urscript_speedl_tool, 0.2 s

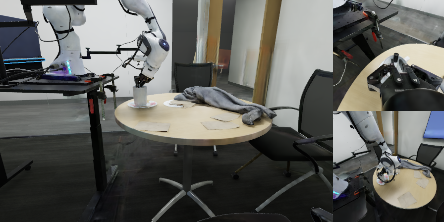R -172 202 1206, -47 69 55, 76 0 65, 26. Camera 332, 0 29 96, 100 0 0

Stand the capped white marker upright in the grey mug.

speedl(in_tool([0.033, 0.000, -0.113, 0.00, 0.00, 0.00]), a=5)
rq_move(174)
